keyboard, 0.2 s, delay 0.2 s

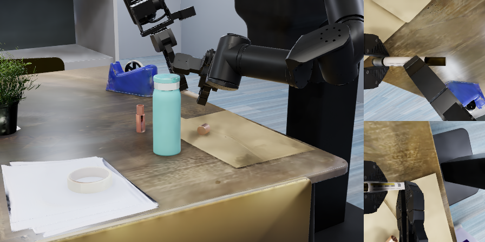R 0 357 1503, 37 93 -6, 23 -15 -96, 15. L 61 394 1504, -14 65 75, 23 -71 66, 18. Camera 462, 0 30 95, 100 0 0

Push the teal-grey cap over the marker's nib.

R> d6 f3 w1 x15 L> a5 r2 s1 x18
